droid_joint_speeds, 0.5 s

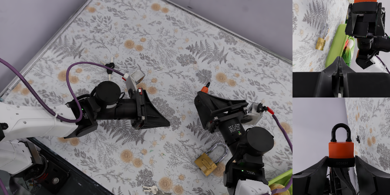R joints 22 110 50 49 -27 88, 410 -17 142, 63 76 -18, -15 -12 -98, 48. L joints -27 90 29 41 24 -84, 305 39 124, 59 -75 -31, 21 -22 95, 0. Camera 139 -6 762, 29 19 -94, 54 -84 0

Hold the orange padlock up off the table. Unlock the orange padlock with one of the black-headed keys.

[0.03, -0.01, 0.00, 0.00, 0.02, 0.01, 0.96, 0.03, 0.13, 0.17, 0.05, 0.06, -0.03, 1.00]
